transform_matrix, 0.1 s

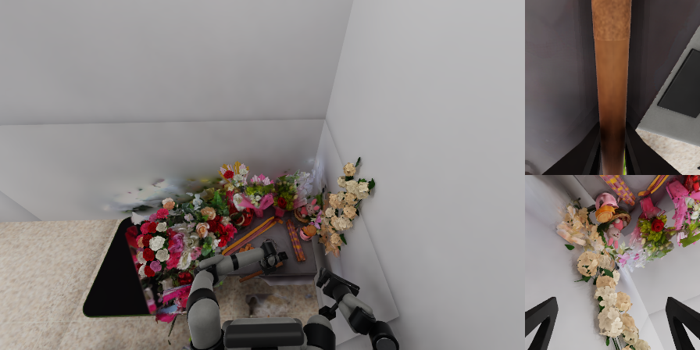R 196 -259 372, 77 -2 -64, 34 86 39, 89. L 355 -31 13, 0 1 -100, -94 -35 0, 17. Camera -74 4 1228, 67 -2 -74, -3 -100 0
right matrix: -0.539 0.340 0.771 0.196 0.515 0.857 -0.017 -0.259 -0.666 0.388 -0.637 0.372; gripper: 0.089
left matrix: 0.347 -0.938 -0.004 0.355 -0.938 -0.347 0.006 -0.031 -0.007 0.002 -1.000 0.013; gripper: 0.017

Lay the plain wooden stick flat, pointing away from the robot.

left matrix: 0.350 -0.937 -0.003 0.356 -0.937 -0.350 0.004 -0.032 -0.005 0.002 -1.000 0.014; gripper: 0.000
